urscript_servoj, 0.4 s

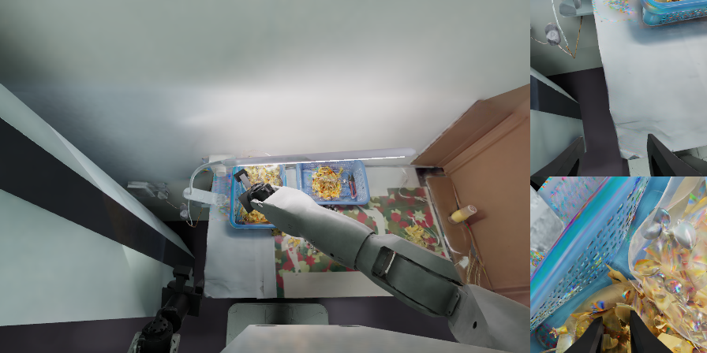R joints -28 -9 68 59 -47 -37 -15, 531 122 72, 36 28 -89, 61 -79 0, 20. L joints -50 10 5 -113 3 23 10, 230 274 152, 63 -11 -77, -16 -99 0, 49. Torso joints -45. Base. Head 0 63. Camera 160 61 979, 45 0 -89, 1 -100 0
servoj([-0.4847, -0.1575, 1.1946, 1.0311, -0.8179, -0.6506, -0.2691]) # right
rq_move(198) # right
servoj([-0.8688, 0.1747, 0.0814, -1.9750, 0.0492, 0.4062, 0.1675]) # left
rq_move(116) # left
set_torso([-0.045])
set_base([0.000, 0.000, 0.0000])
set_head([0.0000, 1.1007])

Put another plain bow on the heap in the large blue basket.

servoj([-0.4901, -0.1431, 1.2055, 1.0024, -0.8123, -0.6375, -0.2529]) # right
rq_move(164) # right
rq_move(115) # left
set_base([0.000, 0.000, 0.0001])
set_head([0.0000, 1.1019])
